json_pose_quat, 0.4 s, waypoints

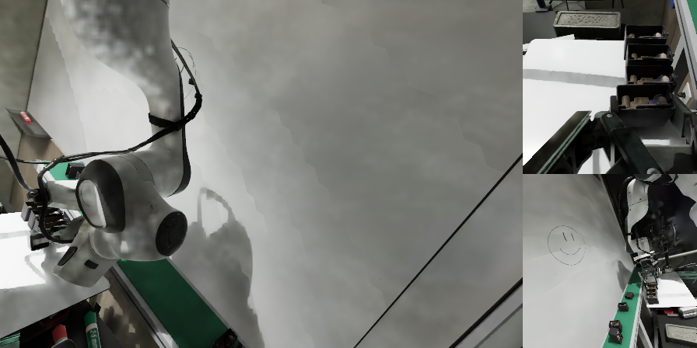R 323 29 89, -4 81 -58, 100 3 -3, 50. Camera 92 -425 511, 91 34 -23, 41 -79 45
{"arm": {"position": [0.323, 0.029, 0.089], "rotation": [0.335, -0.625, -0.634, -0.310], "gripper": 0.050}}

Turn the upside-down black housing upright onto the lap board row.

{"arm": {"position": [0.332, 0.026, 0.081], "rotation": [0.332, -0.633, -0.624, -0.316], "gripper": 0.011}}
